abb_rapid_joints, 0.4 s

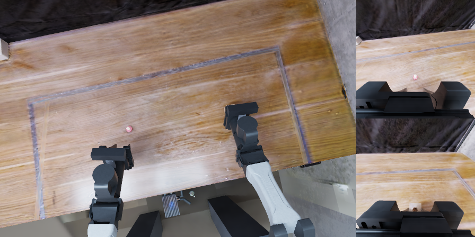R joints -1 119 75 13 3 2, 553 -268 55, 85 -7 -52, -8 -100 1, 26. L joints -12 105 71 3 0 0, 498 143 112, 83 -18 -53, -22 -98 0, 45. Camera 433 -41 959, 14 -3 -99, -21 -98 0
T_ROB_R: MoveAbsJ [-1.0,119.3,75.3,12.8,3.4,1.6], vmax, fine, tool0;
T_ROB_R: g_MoveTo 26.5;
T_ROB_L: MoveAbsJ [-12.0,105.5,70.6,2.9,0.4,0.4], vmax, fine, tool0;
T_ROB_L: g_MoveTo 44.6;

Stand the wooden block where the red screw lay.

T_ROB_R: MoveAbsJ [-1.7,123.1,78.0,13.5,0.4,0.9], vmax, fine, tool0;
T_ROB_R: g_MoveTo 0.0;
